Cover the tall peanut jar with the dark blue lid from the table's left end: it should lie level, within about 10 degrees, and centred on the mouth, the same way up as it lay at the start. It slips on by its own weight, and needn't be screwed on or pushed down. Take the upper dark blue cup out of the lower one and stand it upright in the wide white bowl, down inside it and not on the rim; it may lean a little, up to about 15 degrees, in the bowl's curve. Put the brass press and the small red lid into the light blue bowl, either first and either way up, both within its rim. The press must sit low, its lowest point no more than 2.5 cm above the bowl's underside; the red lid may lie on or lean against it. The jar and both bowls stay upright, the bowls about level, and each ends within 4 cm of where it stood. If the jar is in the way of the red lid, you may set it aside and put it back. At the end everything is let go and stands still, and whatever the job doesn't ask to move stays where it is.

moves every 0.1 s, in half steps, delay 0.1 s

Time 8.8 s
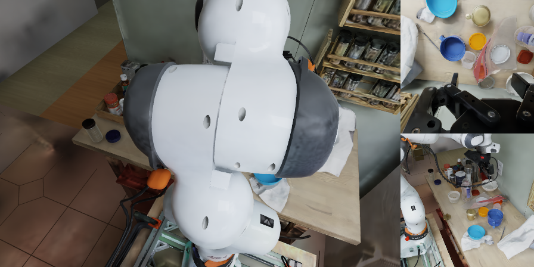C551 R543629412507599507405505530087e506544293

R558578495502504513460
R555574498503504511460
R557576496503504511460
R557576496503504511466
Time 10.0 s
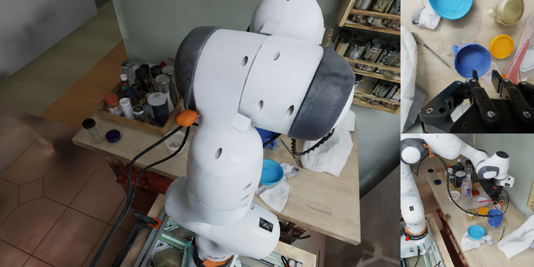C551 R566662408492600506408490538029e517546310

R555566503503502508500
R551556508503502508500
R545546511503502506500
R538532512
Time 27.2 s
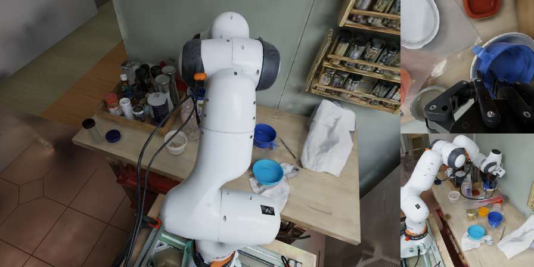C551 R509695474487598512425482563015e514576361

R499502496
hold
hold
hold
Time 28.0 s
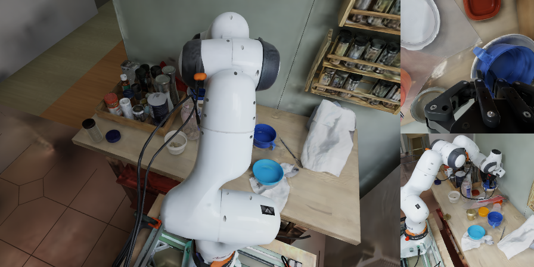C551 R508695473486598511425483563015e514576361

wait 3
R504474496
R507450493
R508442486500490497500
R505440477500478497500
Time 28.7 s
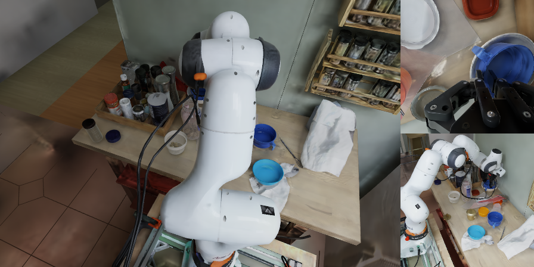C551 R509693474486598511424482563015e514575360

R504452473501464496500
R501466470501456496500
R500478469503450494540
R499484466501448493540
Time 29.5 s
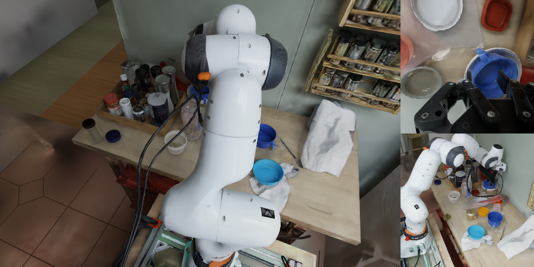C551 R508685470484598507405482525052e516571357

R502484460504444490530
R502484460503444489520
R501486462503444489511
R502486463503446489500
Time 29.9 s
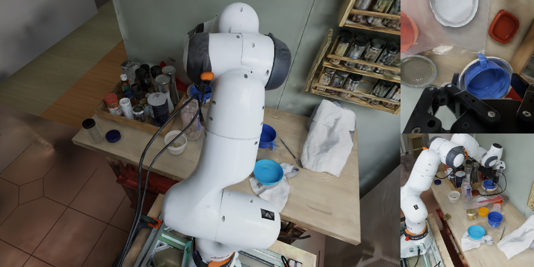C551 R507684467485599504401485494087e518570356

R501488465504446490500
R502488463504446490500
R504488465504444490500
R504488465504444490500
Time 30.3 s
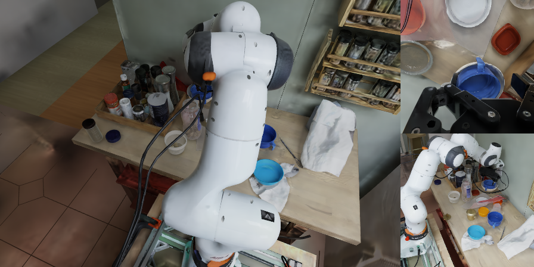C551 R506683465485599502405487470087e518569355

R502488466504444490500
R502490466504444490500
R502490466504444490500
R502490469504446490500
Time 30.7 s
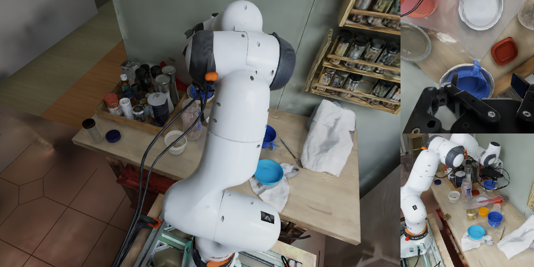C551 R505683463487599500419489442087e519568353

R502490469505446489500
R502490469505444489500
R502490469505444489500
R502490469505444489500
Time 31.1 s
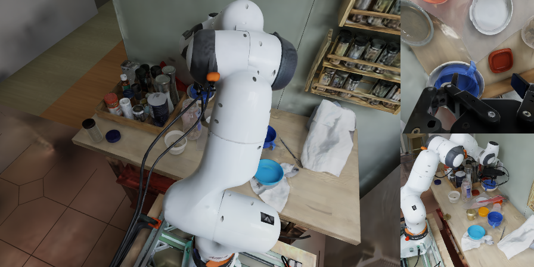C551 R504682461489599499435492425087e519567353

R502492472504444490500
R502492472504444490500
R502492472505446489500
R501492473505446489500
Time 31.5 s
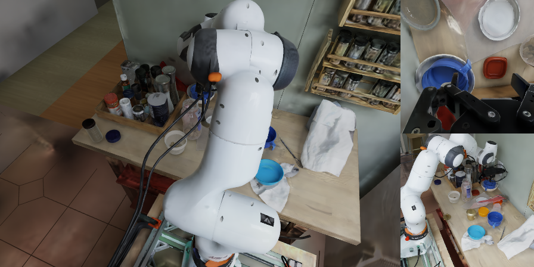C551 R503682459491600498458494410087e519567352

R501494473505444489500
R500494475505444489500
R501494476505444489500
R501494476507444490500
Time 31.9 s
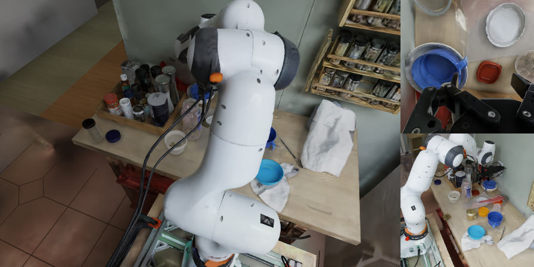C551 R502682457495600497487497401087e520566351

R501494476507444490500
R500494477507444490500
R485504472506446500500
R471514466503448508500
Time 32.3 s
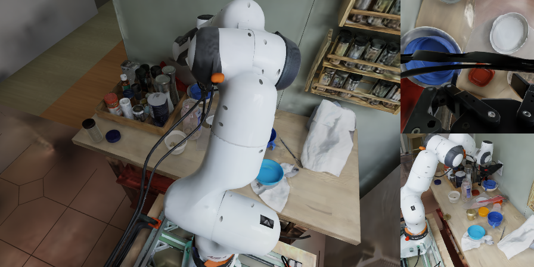C551 R500683455496600497515497401087e520565350

R463524469502452513500
R460530478500460514500
R460532486500468514500
R469528495503478511500
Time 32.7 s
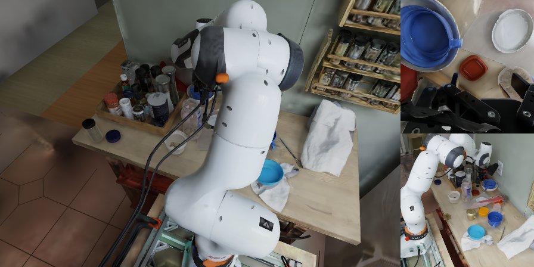C551 R496685451492599493534496406087e522565350

R473524499502482510500
R476520505503486508500
R478516509504488507500
R478516512504490507500
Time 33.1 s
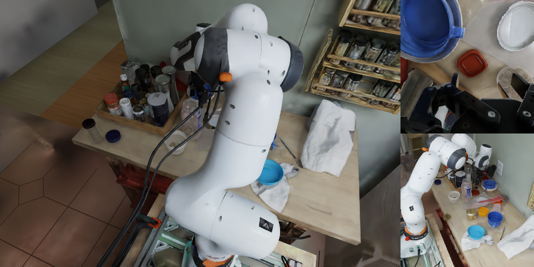C551 R493689449489599490544496410087e523568352

R479516513504490507500
R479516513503490508500
R479514513504490507500
R485510513504494507500
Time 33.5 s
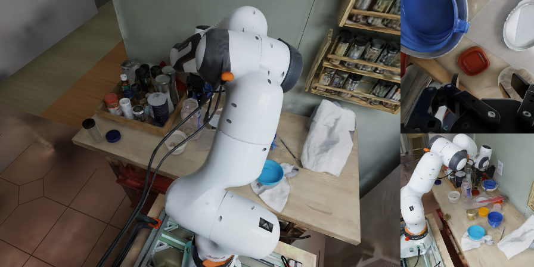C551 R491691450487599489548497412087e523569354

R489504511504496504500
R490500510504500504500
R490498510
R492498509
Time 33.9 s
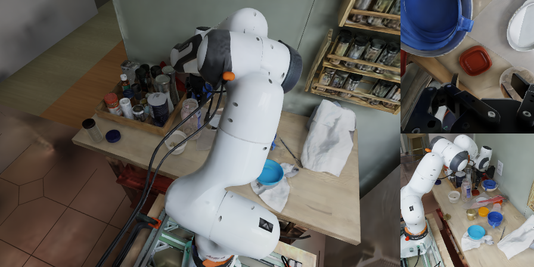C551 R490692450486598489550498413087e524570355

R493500507
R496502507
R497504503
hold
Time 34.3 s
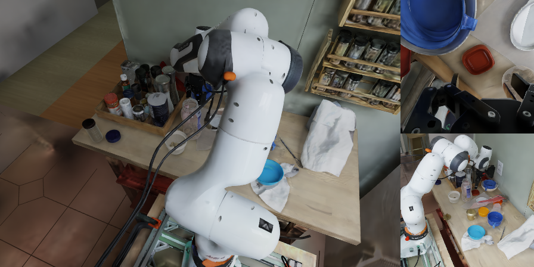C551 R489692451485598491550499413087e524570355

hold
hold
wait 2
R499522496
R497544494
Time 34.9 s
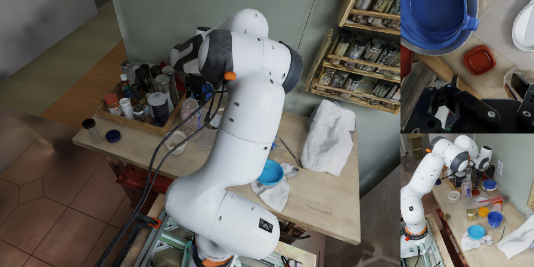C551 R489692451484598491550500413087e525571355

R494564494
R497570497
R501566499
R504556501501498493500
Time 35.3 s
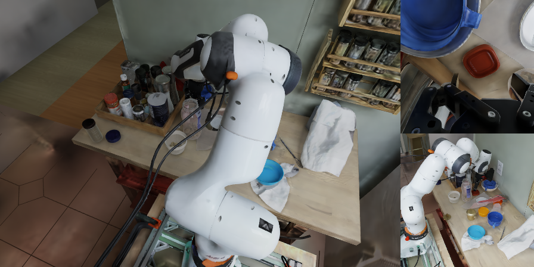C551 R487701450481598490549501413087e526574358

R506544503503498491500
R506536503503498491500
R506530503501498490500
R509528503501498490500
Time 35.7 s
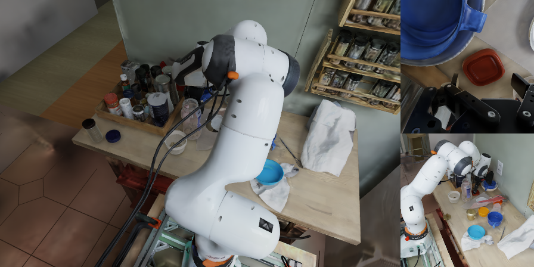C551 R487706450481598491549502413087e526577360

R509526503501500490500
R507526504500500492500
R509526503500500492500
R509520506500500492500
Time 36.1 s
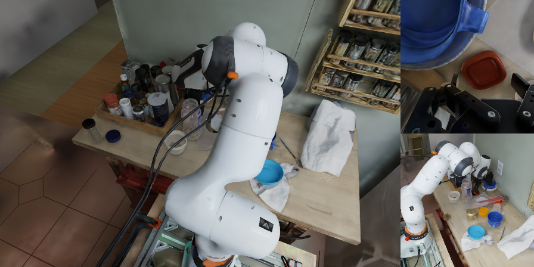C551 R486709450481598490550501413087e526578361

R510514507501500490500
R509510508501500490500
R509508508501500490500
R509506508501500490500
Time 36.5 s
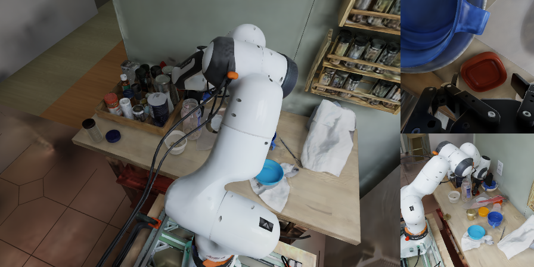C551 R486710449481598490550501413087e526579361

R510506507501500490500
R507504507501502493500
R504502507
R503500506
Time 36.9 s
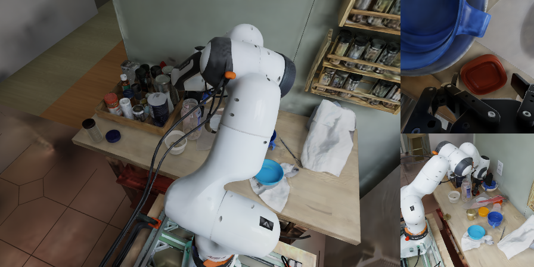C551 R487711450484598491550500413087e525579362

R503500503
hold
hold
hold
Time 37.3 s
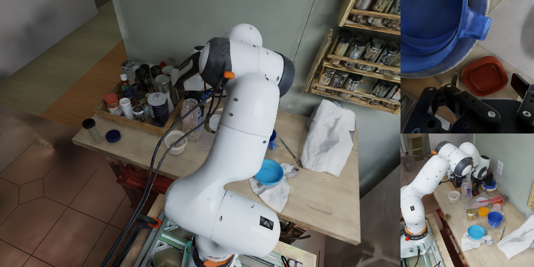C551 R487711451485598491550500413087e525579362

hold
R499500499500500500460
R499500499500500500460
R499500499500500500460
R500502497500498500460
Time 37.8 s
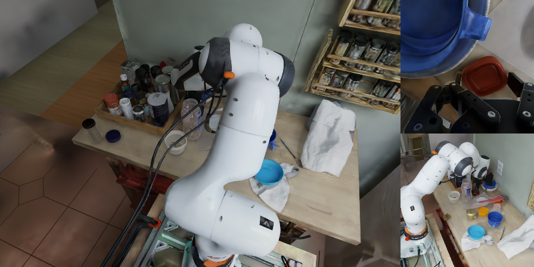C551 R487711451485598491549500413077e525579362

R500502497500498500460
R500502497500500500460
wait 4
R503474500
R506446500
R511398503
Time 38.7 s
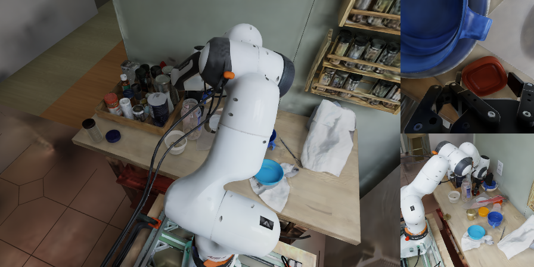C551 R487710451485599492550500413077e525578361

R516356504
R523326494497508500490
R527316487496516499490
R546352472496520499490
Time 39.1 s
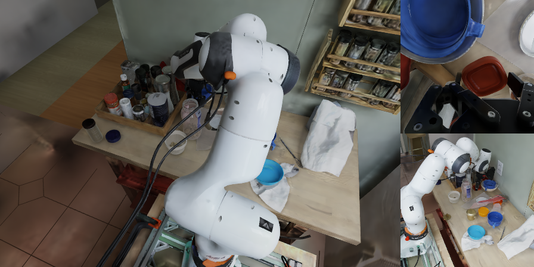C551 R490695453486599494548501412077e525572356

R563394461496522499490
R576430451496524499490
R559460451494518500490
R561474448494518500490
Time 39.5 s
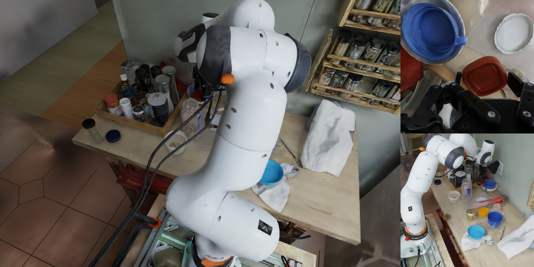C551 R499679452488599496539501408077e524564347

R566478447494516500490
R576478445497518500490
R564478454497516500490
R564478448499514501490
